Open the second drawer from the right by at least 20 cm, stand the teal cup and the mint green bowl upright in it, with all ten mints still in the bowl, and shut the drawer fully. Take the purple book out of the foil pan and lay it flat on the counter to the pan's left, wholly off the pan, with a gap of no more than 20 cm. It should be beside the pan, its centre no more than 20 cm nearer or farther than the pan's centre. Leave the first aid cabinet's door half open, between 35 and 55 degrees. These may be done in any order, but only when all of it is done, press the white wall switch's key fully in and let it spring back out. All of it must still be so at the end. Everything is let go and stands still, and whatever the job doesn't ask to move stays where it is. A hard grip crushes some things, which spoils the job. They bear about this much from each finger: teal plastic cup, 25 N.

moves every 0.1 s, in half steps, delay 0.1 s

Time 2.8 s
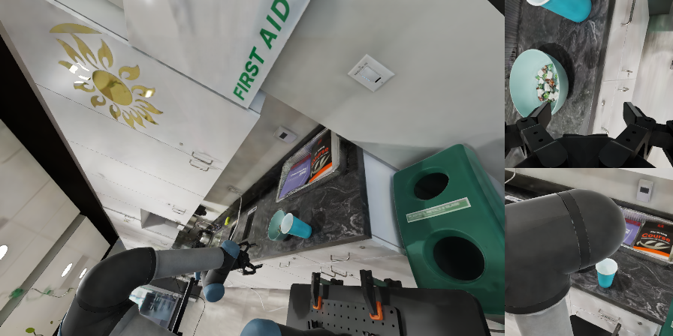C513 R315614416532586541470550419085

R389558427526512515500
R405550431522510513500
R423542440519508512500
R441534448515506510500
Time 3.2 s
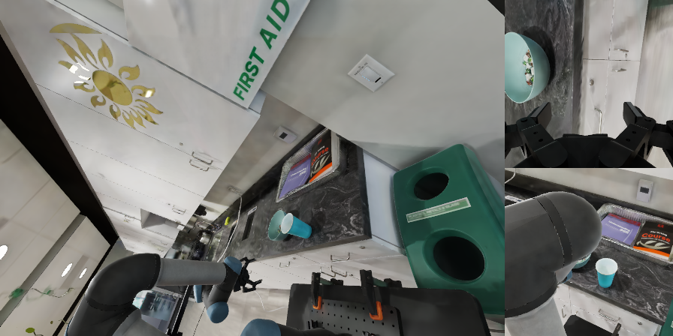C513 R303619410529583547464555425085

R459526462510504507500
R477520473504504504500
R488514483
R496510489
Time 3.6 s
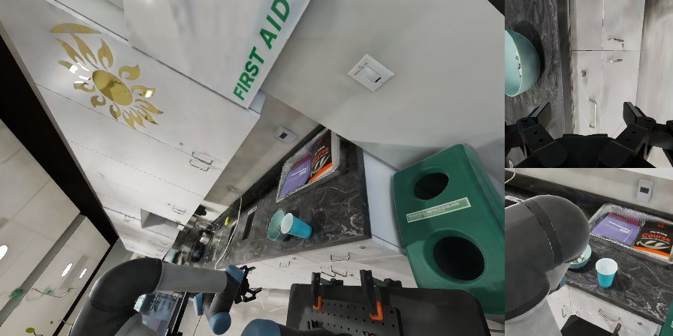C513 R298622406527582550461557428085

R499508493
R501506494
R503506495
R502504496
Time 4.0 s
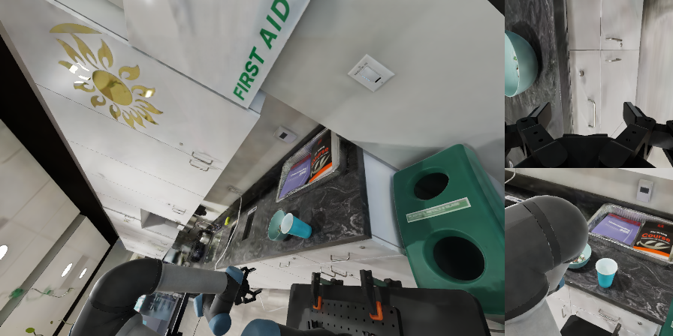C513 R298622405527582550460557428085

R502502496
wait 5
R494504513503500499500
R477520538505498498500
R455546574509498495500
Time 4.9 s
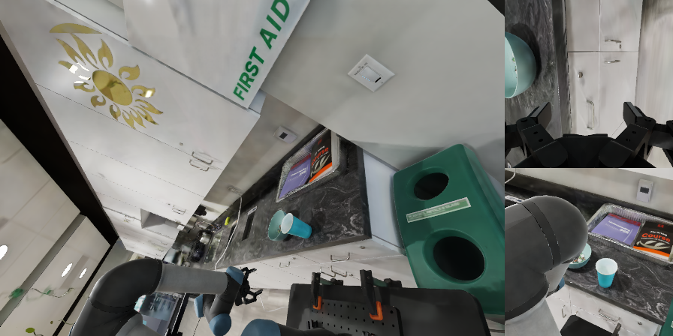C513 R298623405528582550460557428085

R432580611512498493500
R414616638517500493500
R405650652519500489500
R407676648521500490500
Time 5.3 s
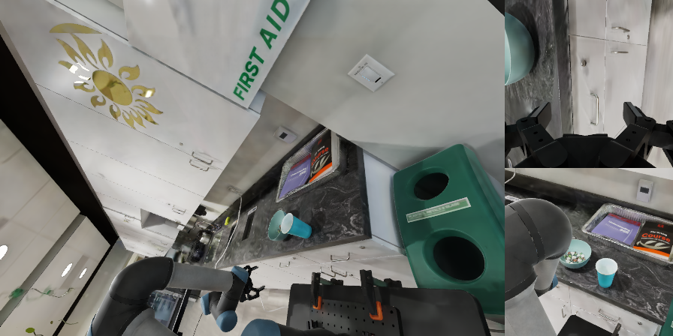C513 R288636421531578555463563432085

R417686633521500490500
R434676608518500491500
R453642577514500494500
R470598548509500495500
